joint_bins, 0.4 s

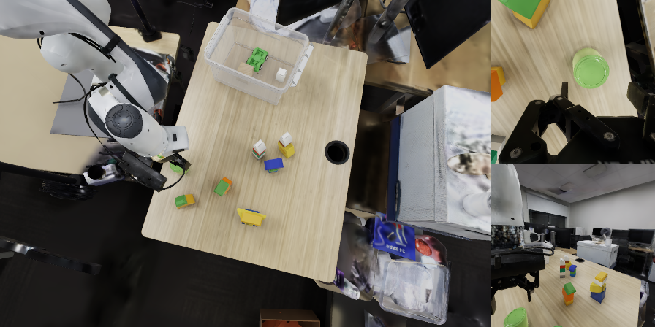R joints -9 -14 -40 -153 -11 141 -103, 276 -297 93, 1 1 -100, -90 44 0, 77. Camera 531 -458 876, -3 22 -98, 99 12 0

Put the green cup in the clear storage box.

125 129 131 128 129 128 127 222
